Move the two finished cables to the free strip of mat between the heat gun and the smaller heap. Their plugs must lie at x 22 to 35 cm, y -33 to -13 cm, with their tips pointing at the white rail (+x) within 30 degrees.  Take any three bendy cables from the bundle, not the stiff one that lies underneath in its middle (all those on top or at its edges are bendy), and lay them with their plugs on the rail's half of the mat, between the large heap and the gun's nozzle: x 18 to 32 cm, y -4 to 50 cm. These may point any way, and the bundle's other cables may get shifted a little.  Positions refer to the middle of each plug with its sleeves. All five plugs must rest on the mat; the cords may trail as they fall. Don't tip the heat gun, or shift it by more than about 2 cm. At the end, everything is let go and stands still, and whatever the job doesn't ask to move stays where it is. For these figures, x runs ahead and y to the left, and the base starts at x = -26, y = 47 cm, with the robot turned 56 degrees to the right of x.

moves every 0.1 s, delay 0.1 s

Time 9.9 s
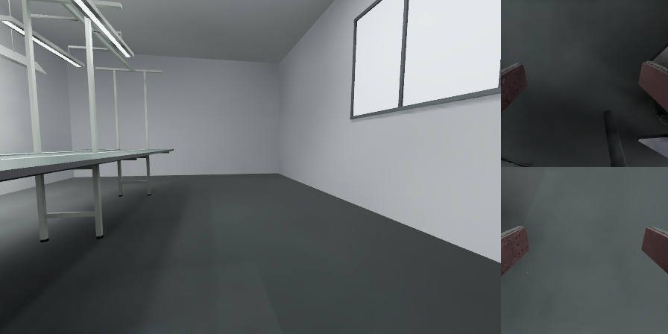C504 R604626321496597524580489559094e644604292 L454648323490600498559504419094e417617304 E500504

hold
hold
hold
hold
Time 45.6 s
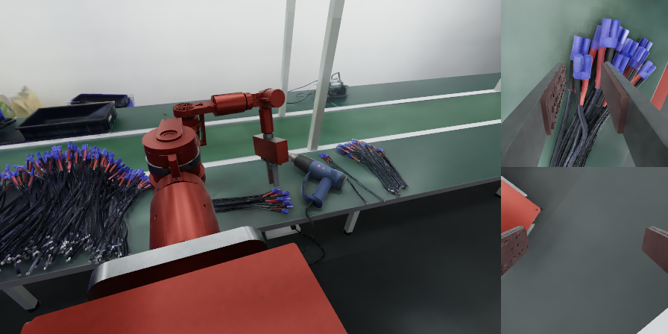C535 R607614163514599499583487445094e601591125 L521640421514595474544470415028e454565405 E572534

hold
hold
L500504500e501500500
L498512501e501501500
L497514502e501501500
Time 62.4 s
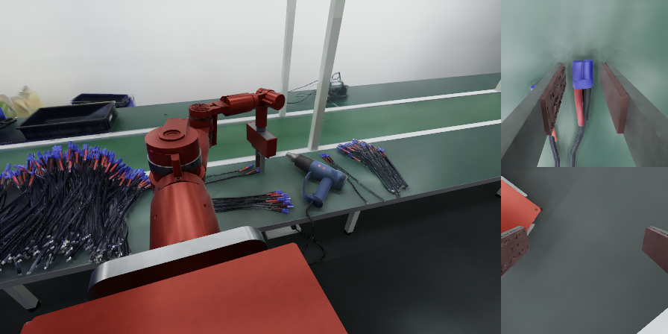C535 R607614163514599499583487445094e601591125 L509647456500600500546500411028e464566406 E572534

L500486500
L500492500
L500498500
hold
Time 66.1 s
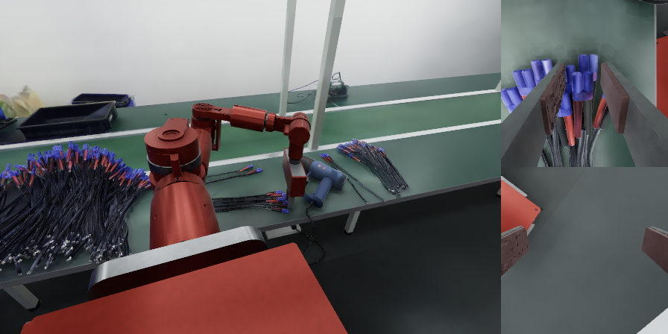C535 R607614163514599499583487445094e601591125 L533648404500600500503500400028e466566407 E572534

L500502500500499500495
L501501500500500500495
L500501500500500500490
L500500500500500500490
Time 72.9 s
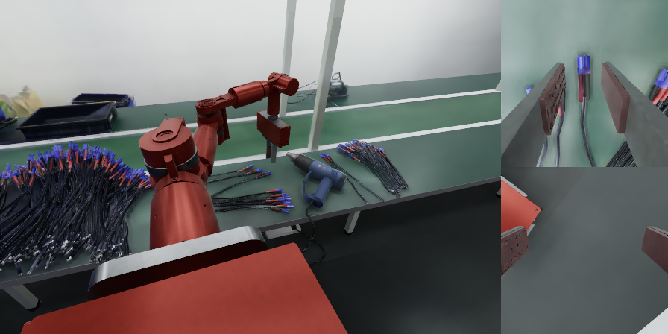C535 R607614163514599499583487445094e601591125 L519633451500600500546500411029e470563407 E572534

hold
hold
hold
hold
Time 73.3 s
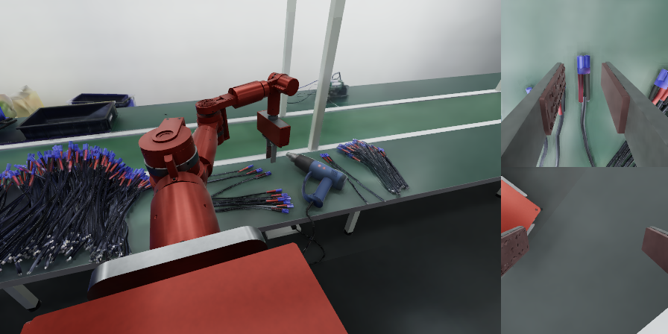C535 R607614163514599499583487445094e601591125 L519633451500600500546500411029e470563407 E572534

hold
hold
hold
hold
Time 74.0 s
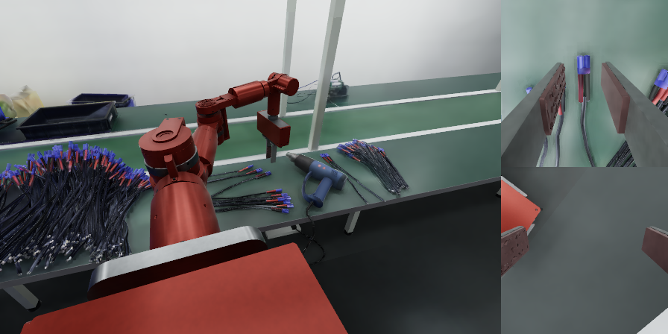C535 R607614163514599499583487445094e601591125 L519633451500600500546500411029e470563407 E572534

done
